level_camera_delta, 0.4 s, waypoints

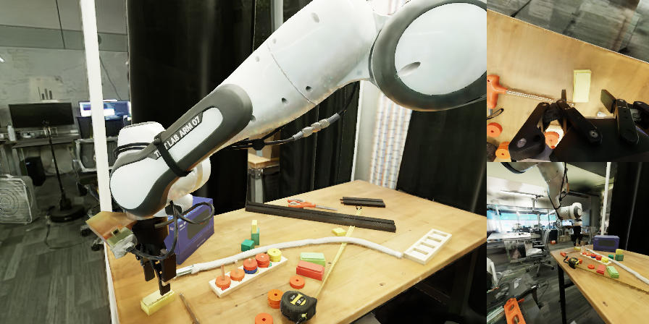R -197 394 522, 0 100 -1, -72 1 70, 58. Camera 448, -1 24 97, 100 3 0

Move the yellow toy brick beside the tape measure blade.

R499538500500500500501
